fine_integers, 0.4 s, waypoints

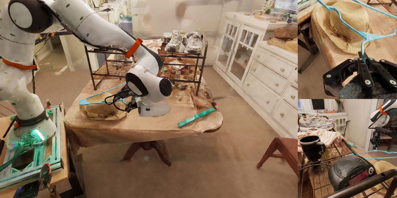R 462 -131 153, -23 71 -66, 84 49 24, 7. Camera 270 -804 675, 35 74 -57, 91 -42 0
46170,-13076,15308,-10972,-21696,-7796,675

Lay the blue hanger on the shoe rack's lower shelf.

44633,-11456,16313,-10978,-21821,-7549,4
